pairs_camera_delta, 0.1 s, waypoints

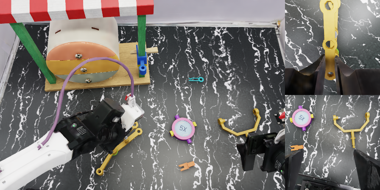R 292 119 631, -15 -47 87, 98 -16 8, 89. L -84 138 785, 36 9 93, 67 67 -33, 16. Camera 853, 0 -44 -90

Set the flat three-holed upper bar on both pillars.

R: position x=+0 y=+0 z=+0 rotation rx=-0.4 ry=+0.0 rz=-0.1 grip=+1 | L: position x=+10 y=-5 z=-4 rotation rx=+1.2 ry=+2.2 rz=+0.7 grip=-16
